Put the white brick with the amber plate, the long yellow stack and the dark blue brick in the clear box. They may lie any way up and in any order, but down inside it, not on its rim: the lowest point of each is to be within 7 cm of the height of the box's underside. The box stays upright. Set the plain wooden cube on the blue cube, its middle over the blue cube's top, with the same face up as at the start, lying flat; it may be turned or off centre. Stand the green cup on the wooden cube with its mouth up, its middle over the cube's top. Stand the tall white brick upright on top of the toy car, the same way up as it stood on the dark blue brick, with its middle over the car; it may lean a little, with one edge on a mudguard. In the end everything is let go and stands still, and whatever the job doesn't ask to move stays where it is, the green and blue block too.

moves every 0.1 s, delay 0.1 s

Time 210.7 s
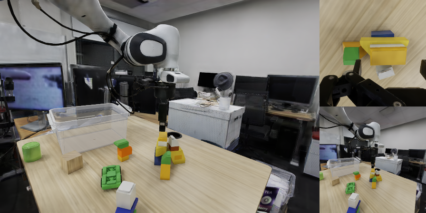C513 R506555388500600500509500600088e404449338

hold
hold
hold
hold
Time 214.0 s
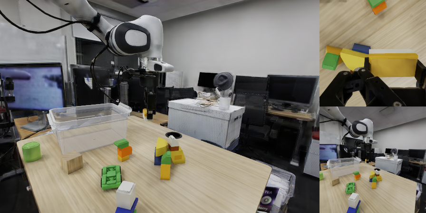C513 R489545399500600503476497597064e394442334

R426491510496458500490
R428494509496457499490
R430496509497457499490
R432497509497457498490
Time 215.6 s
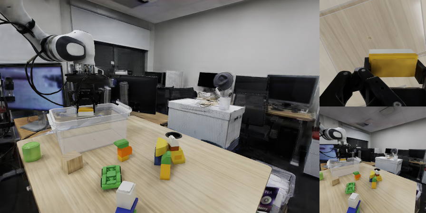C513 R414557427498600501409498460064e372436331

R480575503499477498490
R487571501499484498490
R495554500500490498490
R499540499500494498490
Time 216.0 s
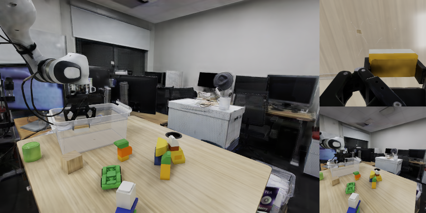C513 R407578429498600500419498441064e377440341

R500522498500496498490
R501509498500498497490
R502501498500498497490
R502499498500498497490
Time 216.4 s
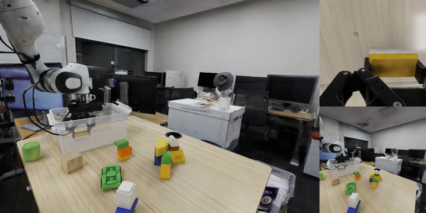C513 R406586429498600500421498439064e380443346

R502499498
R502499498
R501499498
R501499497
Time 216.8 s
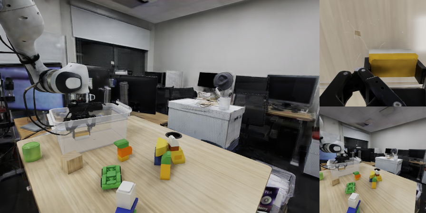C513 R406586429499600500422499437064e380443346

R500499497
R500499497
R500499497
R499499497
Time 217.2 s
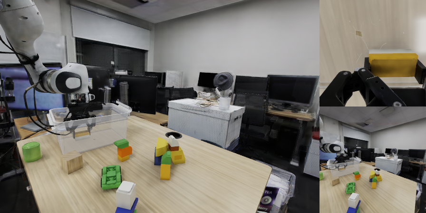C513 R407586429500600500422500437064e379443346

R499499498
R499499498
R500499499
hold
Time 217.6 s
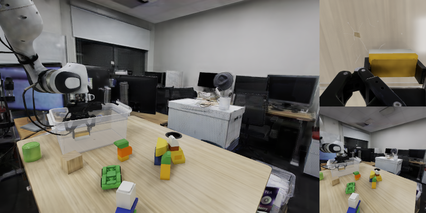C513 R406586428500600500422500437064e379443346

hold
hold
hold
R500500500500500500523
R500500500500500500523
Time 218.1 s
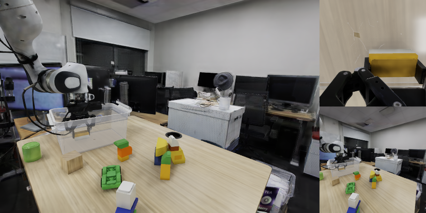C513 R406586428500600500422500437064e379442346

R500500500500500500523
R500500501500500500515
R500493500500500500505
R500485500
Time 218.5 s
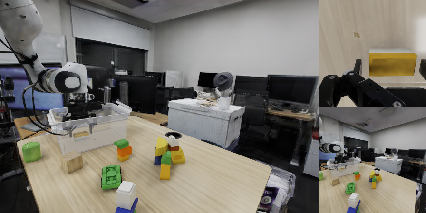C513 R406586428500600500422500437087e379442345

R504464499
R507446496
R519428490
R530417486
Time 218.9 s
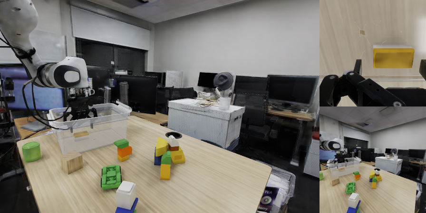C513 R408577429502600501422502438087e376440340

R545418482499499503500
R554424479499498504500
R564440476499497504500
R570453476499497505500
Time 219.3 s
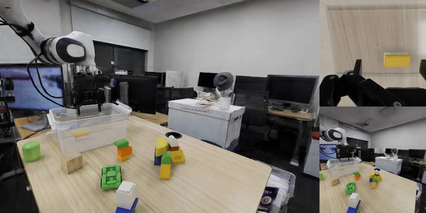C513 R423553423504600501421504439087e372435328

R575472475499497505494
R578485476499497505494
R579501476499496505495
R580514477499496506500
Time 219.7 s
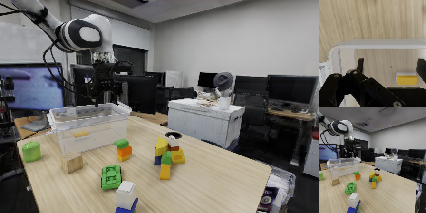C513 R448542412505600501421505439081e374434325

R580526478499495506500
R580533479499495506500
R581539480499495505500
R582542482500495504500
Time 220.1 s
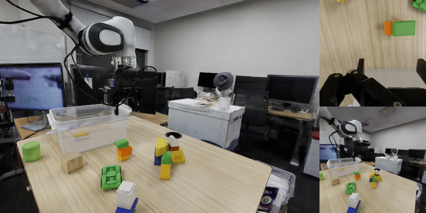C513 R471548401503600499422502437080e384438329

R578541486501495504500
R574540489502495503500
R558532496502496503500
R544525502503497503500
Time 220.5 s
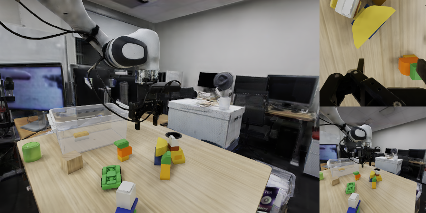C513 R493558391502600497424500435080e397444336

R527515508503497503500
R516509512503497502500
R509505512503497502500
R505504511503497503500
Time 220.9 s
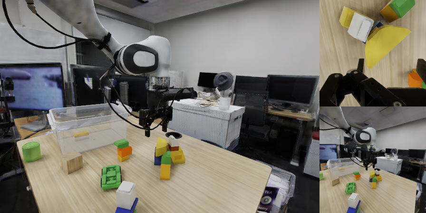C513 R500562390502600497424500435080e403449338

R504504511503497503500
R503505510503498503500
R503505508502498503500
R502504505
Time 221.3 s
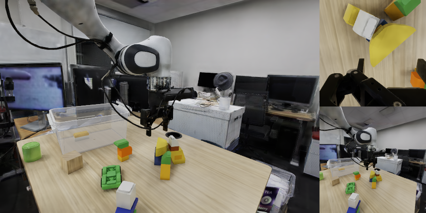C513 R501562391502600499425501434080e404449339

R500502502
hold
R498498500
R498498499
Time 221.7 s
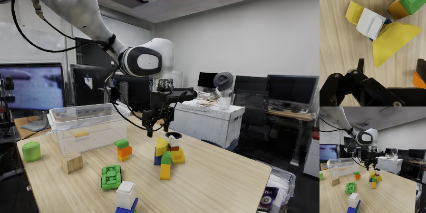C513 R502564392500600500426500433080e405451339

R498499499
R498499499
R498499499
R498499499
R498499499
R498499499
R498499499
R499506499
R499513500
R500523500
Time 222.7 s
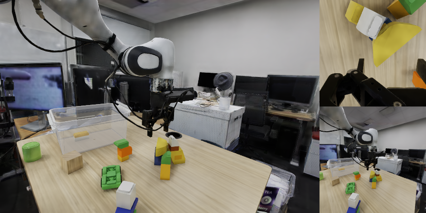C513 R502564393499600500426499433080e406451340

R501532501500501499500
R502535501
R502534500
R497525499
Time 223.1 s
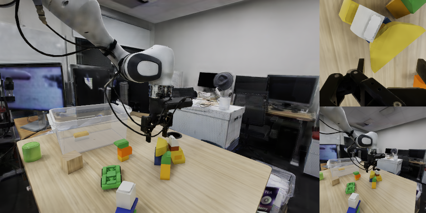C513 R500570392498600499426498433080e407452341

R493516498501499498500
R489508499501498498500
R486503500502496497500
R483501499502495497500
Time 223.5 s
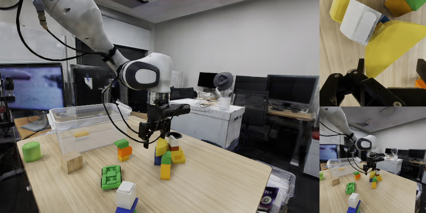C513 R498576392497600499426497432080e408453341

R481499496501494497500
R481498493501494497500
R481498491501494497500
R483498490501494497500
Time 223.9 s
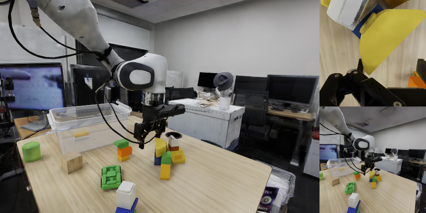C513 R493576392497600499430497429080e406451340

R484499490501494496500
R489499492500496496500
R493499494500497496500
R497499496500498497500
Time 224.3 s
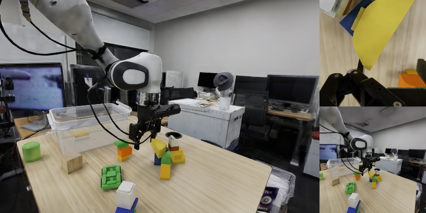C513 R489576390497600500433498426080e403449338

R500499497500498496500
R501500497500499496500
R501500497500499496500
R500500497500499497500
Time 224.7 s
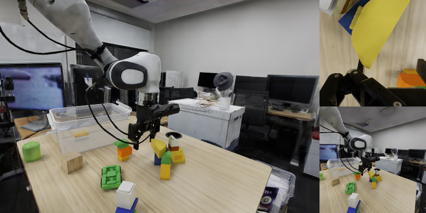C513 R489576390498600500433499426080e402448338

R499499498
hold
hold
hold
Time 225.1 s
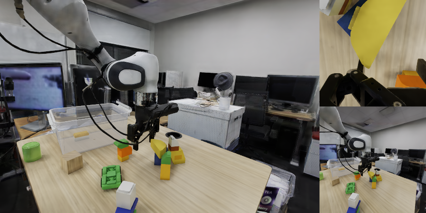C513 R488575389500600500434500425080e402447337

hold
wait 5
R504501502499503499500
R507500504498506498500
R511499508496510497500
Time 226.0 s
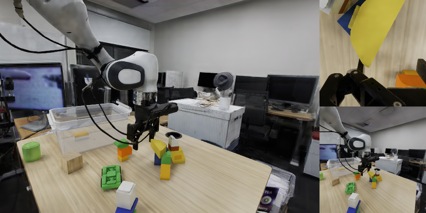C513 R488575389500600500433500426080e401447338

R515499512495514496500
R519499513494515495500
R521501512494516496500
R522503509493516497487
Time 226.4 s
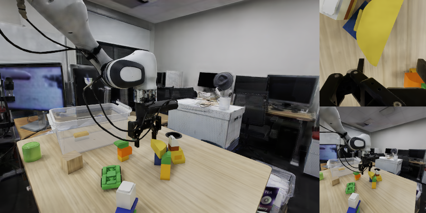C513 R491574391505600496425502434080e401448340

R522504505493516498487
R521504503492516498490
R521503501492516498500
R519503500492515499500
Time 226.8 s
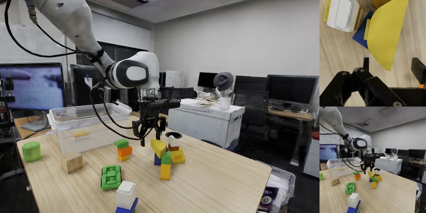C513 R496574392509599490415502447067e402450343

R517503498493513499500
R514503495494511500500
R511503492494509500500
R509502491495506501500
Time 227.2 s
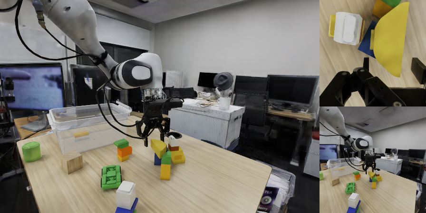C513 R499574391509598485410502457067e404453346

R507502491496504501500
R505501495497502501500
R504501497497502501500
R502502499497502502500
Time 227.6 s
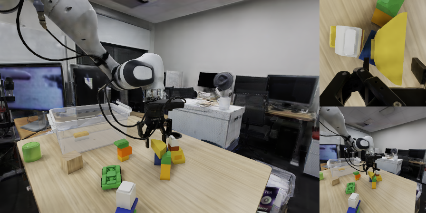C513 R501574389510598483409502460067e404453346

R502502500498502502500
R502502500498501502500
R502501500498501502500
R503501500
R503501501
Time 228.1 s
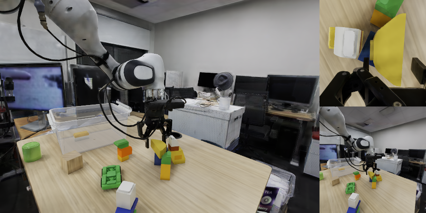C513 R500574389509598482408501460067e404454346

R503502501
R502501500
hold
hold
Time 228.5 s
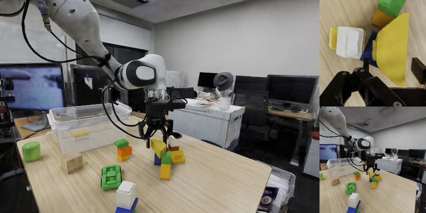C513 R501575389508598481408500460067e405455347

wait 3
R498499500
R498499500
R498499501
R499499499500500500491
R499499497500500500491
R500499495500500500488
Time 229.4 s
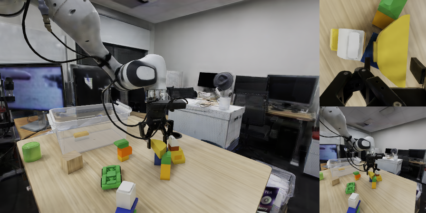C513 R502575389508598480408500461060e405455347

R501499493500500500494
R501499494
R500499495
R499499497500499500460
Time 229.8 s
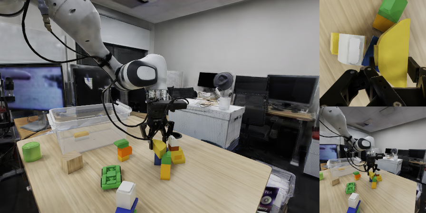C513 R502575387508598480408500462051e406455347

R498499498500499500460
R498499499500499500460
R497500499500499500460
R497500499500499500460
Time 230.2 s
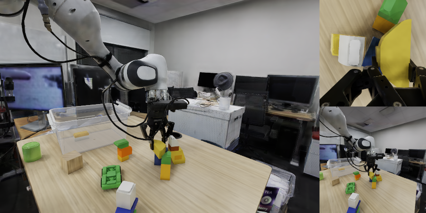C513 R503575387508598480408500462044e406455347

R497500499500499500460
R493495499
R489490499
R476475502
R465462505
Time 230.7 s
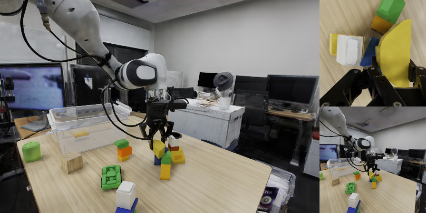C513 R501574387508598481408499461044e404454346

R453446513500498500490
R446436521500498499490
R441433528500497499490
R439435531500497499490
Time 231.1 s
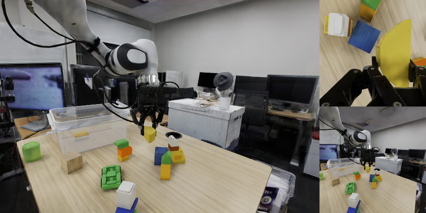C513 R490559392508598481409499458044e396446341

R437442534500497499490
R437449535500497499490
R435462538500496499490
R433472541499496499490
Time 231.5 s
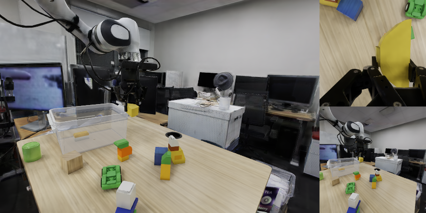C513 R471541405509598482412499453044e385440336

R431485543499495499490
R431493545499495498490
R432505545499495498490
R434513544499494498490
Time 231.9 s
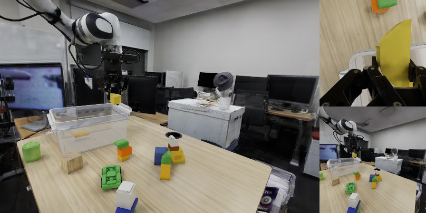C513 R447535421510598483416499446044e378438335

R447530534499494499490
R461545527499495499490
R481566518500496499490
R495583512501497498490
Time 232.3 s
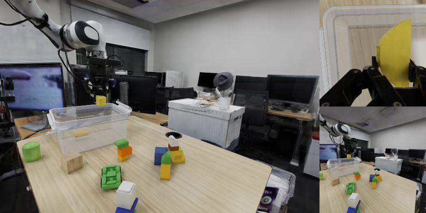C513 R431542429511598482420498440044e376438338

R503592508
R505595505
R505583506
R506572506
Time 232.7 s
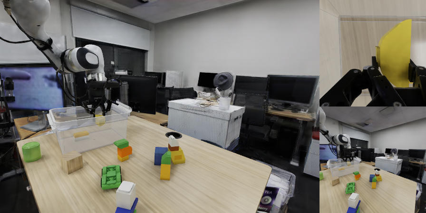C513 R429568429512598482422498437044e380443346

R507552507
R507537507503501498490
R507521507503501498490
R506511506503501498490
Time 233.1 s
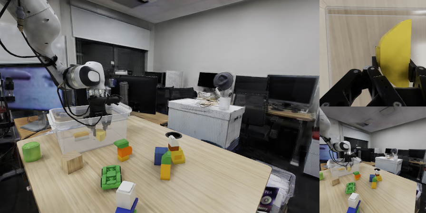C513 R429584429512598482423497437044e383448354

R506505506502502498490
R506503505502502498490
R506503505502502498490
R506503505502502498490
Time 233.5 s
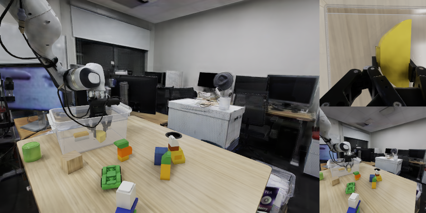C513 R430585430512598482423498437044e384449354

R505504505
R503504503
R502504502
R501502502
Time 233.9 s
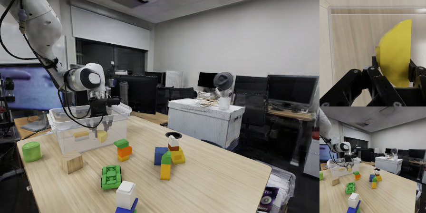C513 R431585430513598483422500438044e384449355

hold
hold
R500499502
hold
hold
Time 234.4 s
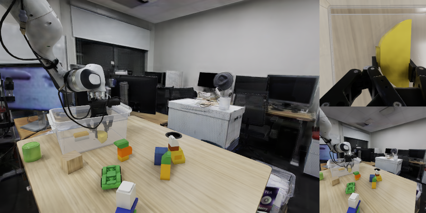C513 R431586431513598484421500438044e384449355

hold
hold
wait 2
R499500500500499500522
R499500500500499500522
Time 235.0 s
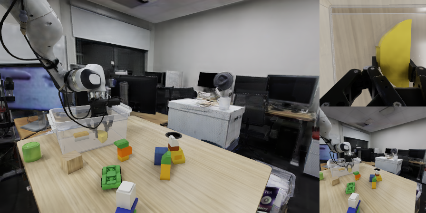C513 R431586431513598484422500438044e384449355

R499499500500500500522
R499499500500500500514
R499500499500500500505
hold
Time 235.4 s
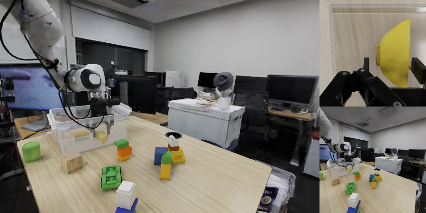C513 R431586431513598484422500438066e384449355

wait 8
R499493499
R499486500
R498465497500500501500
R497445493501500502500
R497424482502500503500
R495412472503499505500
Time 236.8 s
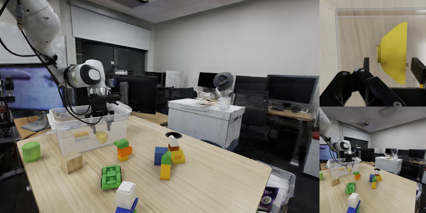C513 R432578431514598484421502438066e382446351

R493410456504498506500
R491414444505497507500
R488429429506496508516
R487442418506495508516
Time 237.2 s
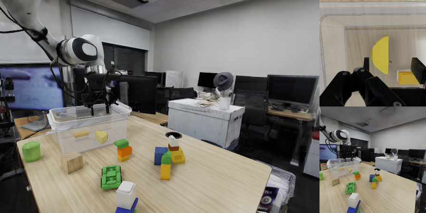C513 R433553423511599488421502438068e375437334

R487463408507493508513
R487478403507491508500
R485501404507487508500
R482516409507484508500
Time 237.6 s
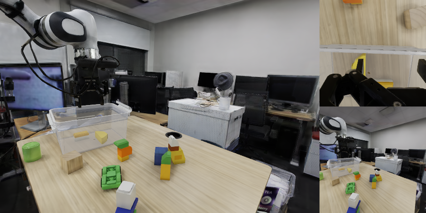C513 R433541398506600493425500434082e365432311

R480540426507483506500
R480558443507483504500
R483568464505486503500
R488570478504489501500
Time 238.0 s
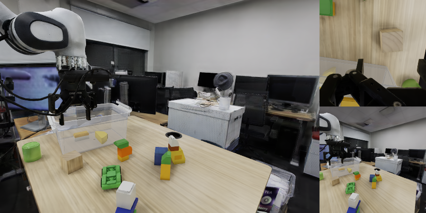C513 R429553376500600497435498424082e359433297

R495555489502493500500
R500541496501495500500
R504523500501497500500
R505511502501497500500
